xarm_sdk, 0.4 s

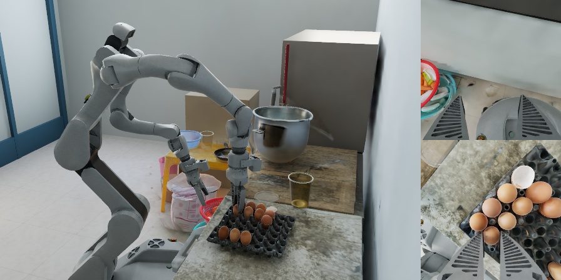R 502 -239 81, 0 0 -100, 46 -89 0, 33. L 332 204 -129, 41 -4 -91, -1 -100 4, 119. Base. Camera 497 -1717 904, -7 94 -34, 100 7 0
right.set_servo_cartesian([502.4, -239.4, 80.8, 179.9, -0.2, 27.3])
right.set_gripper_position(232)
left.set_servo_cartesian([331.7, 203.8, -129.1, 177.8, -24.2, 0.2])
left.set_gripper_position(842)
base.move(0.0, 0.0, 0.0)

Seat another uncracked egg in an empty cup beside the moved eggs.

right.set_servo_cartesian([502.0, -238.8, 83.9, 180.1, -0.3, 27.3])
right.set_gripper_position(207)
left.set_servo_cartesian([331.8, 203.8, -129.0, 177.8, -24.3, 0.2])
